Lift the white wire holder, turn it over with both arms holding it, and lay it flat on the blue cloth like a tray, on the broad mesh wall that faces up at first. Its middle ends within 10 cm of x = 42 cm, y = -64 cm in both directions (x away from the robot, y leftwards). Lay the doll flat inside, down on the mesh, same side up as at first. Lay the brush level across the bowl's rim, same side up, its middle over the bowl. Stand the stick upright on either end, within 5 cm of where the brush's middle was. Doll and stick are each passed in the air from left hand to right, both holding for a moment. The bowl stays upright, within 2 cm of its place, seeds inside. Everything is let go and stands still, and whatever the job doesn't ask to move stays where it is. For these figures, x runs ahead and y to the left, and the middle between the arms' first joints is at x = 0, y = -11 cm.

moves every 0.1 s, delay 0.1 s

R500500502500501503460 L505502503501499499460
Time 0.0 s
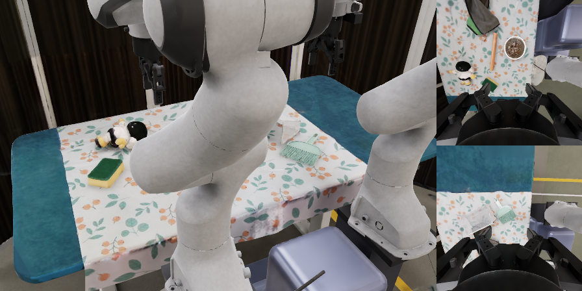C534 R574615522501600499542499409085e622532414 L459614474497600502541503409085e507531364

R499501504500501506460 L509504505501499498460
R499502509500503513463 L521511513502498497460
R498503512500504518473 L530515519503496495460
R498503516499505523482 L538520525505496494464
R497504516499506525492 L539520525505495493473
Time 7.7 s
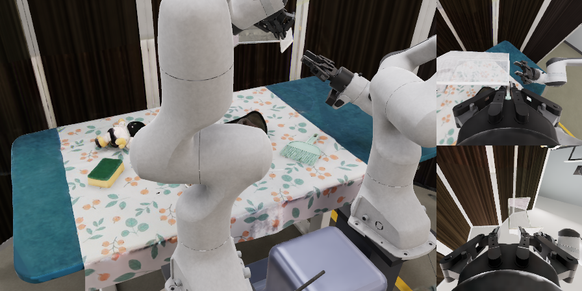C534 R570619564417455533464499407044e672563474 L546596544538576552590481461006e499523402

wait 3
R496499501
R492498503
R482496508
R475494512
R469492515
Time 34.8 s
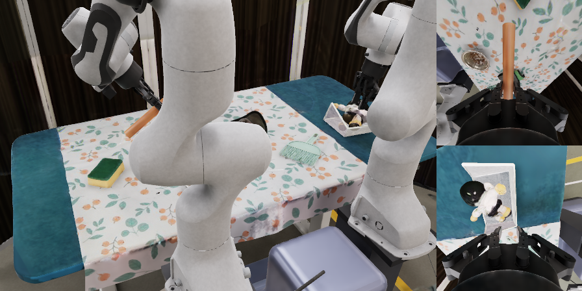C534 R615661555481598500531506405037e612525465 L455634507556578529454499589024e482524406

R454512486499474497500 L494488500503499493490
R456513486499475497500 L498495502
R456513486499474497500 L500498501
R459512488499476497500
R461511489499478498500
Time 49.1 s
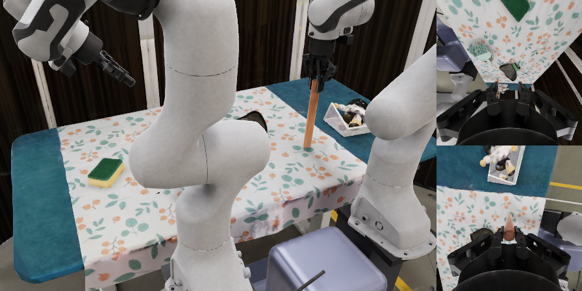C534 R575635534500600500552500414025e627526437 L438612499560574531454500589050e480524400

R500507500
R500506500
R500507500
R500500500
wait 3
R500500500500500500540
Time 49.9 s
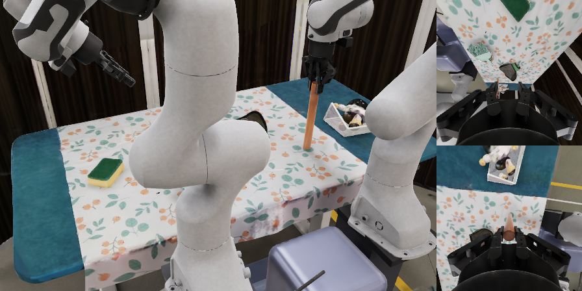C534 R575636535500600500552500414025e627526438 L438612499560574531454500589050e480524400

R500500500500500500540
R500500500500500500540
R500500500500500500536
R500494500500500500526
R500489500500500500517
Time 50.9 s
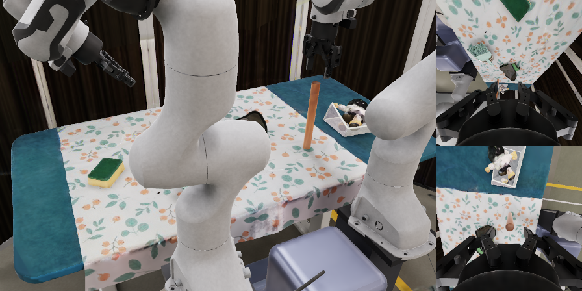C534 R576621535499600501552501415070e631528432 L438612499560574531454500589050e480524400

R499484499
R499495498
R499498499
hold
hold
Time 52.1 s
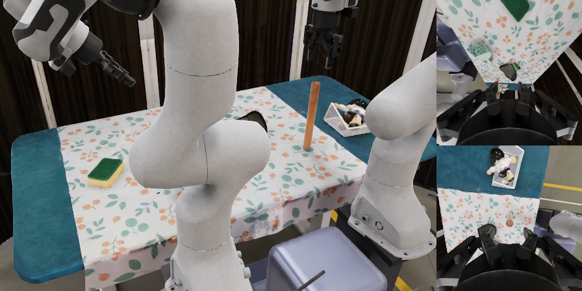C534 R575615535500600500552500414070e631528431 L438612499560574531454500589050e480524400

hold
hold
hold
hold
hold
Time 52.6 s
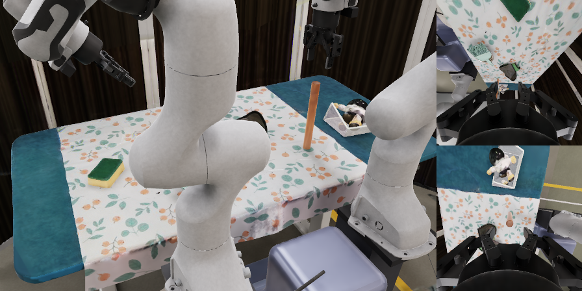C534 R575615535500600500552500414070e631528431 L438612499560574531454500589050e480524400

done
